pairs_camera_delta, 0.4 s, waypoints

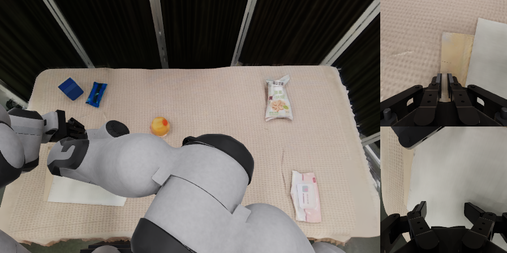R -393 170 840, -58 49 64, 74 0 67, 59. L -402 37 902, 58 14 80, 27 90 -35, 9. Camera 873, 0 -37 -93

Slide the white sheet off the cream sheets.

R: position x=+83 y=+9 z=-10 rotation rx=+1.3 ry=-0.4 rz=-0.4 grip=+1 | L: position x=+2 y=+2 z=+0 rotation rx=-0.3 ry=+0.4 rz=+0.7 grip=-9
